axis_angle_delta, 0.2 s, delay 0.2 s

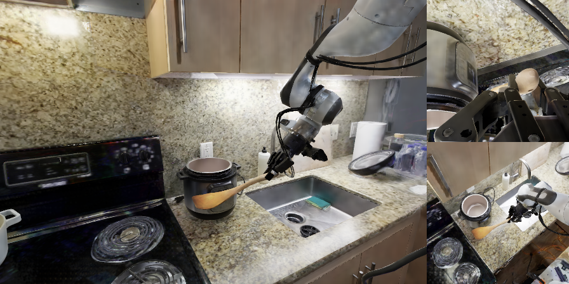R 530 -38 382, 15 61 -77, -93 36 11, 22. Camera 3 423 675, 88 -42 -24, -43 -90 -2

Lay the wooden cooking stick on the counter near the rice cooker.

position: 0.3 -1.2 -5.3; rotation: 0.68 -0.02 0.73 8.6; gripper: 0.0
